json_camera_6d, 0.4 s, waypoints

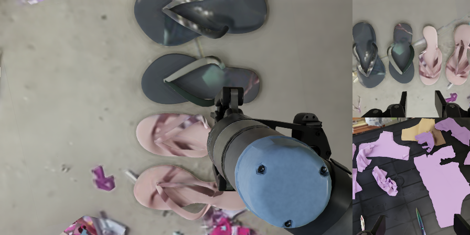R 1145 115 81, -10 -61 79, 99 0 12, 88. L 62 18 754, -11 -13 99, -3 99 13, 40. Camera 368, 11 13 -99
{"right": {"position": [1.145, 0.115, 0.081], "rotation": [0.076, -0.791, -0.607, 0.992, 0.002, 0.122], "gripper": 0.088}, "left": {"position": [0.062, 0.018, 0.754], "rotation": [0.993, 0.020, 0.114, -0.034, 0.992, 0.125], "gripper": 0.040}}

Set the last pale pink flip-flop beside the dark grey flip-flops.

{"right": {"position": [1.145, 0.115, 0.081], "rotation": [0.076, -0.791, -0.607, 0.992, 0.002, 0.122], "gripper": 0.088}, "left": {"position": [0.062, 0.017, 0.753], "rotation": [0.993, 0.019, 0.115, -0.034, 0.992, 0.125], "gripper": 0.040}}
